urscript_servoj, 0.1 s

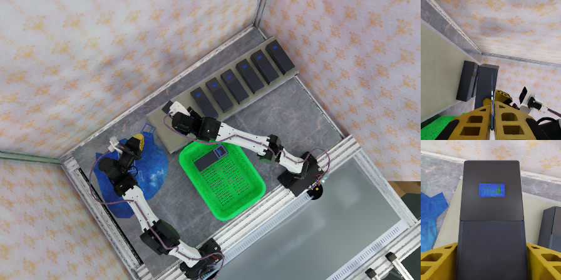R joints 32 132 135 -58 14 19, 510 -41 188, 59 8 -80, 14 -99 0, 55. L joints 2 128 101 5 65 -77, 558 138 209, 37 -91 -17, 17 -12 98, 1. Camera 241 35 1424, 10 -9 -99, -66 -75 0
servoj([0.5562, 2.3010, 2.3540, -1.0152, 0.2494, 0.3238]) # right
rq_move(105) # right
servoj([0.0328, 2.2310, 1.7585, 0.0927, 1.1283, -1.3364]) # left
rq_move(252) # left

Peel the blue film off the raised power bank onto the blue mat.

servoj([0.5434, 2.2935, 2.3157, -1.0111, 0.3400, 0.4279]) # right
rq_move(218) # right
servoj([0.0591, 2.1320, 1.6814, -0.0417, 1.0054, -1.2088]) # left
rq_move(255) # left
